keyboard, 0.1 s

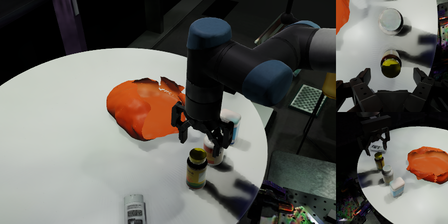R 73 599 567, 0 100 0, 85 0 -53, 75. Camera 736, 0 66 75, 100 0 0

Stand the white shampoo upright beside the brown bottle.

-
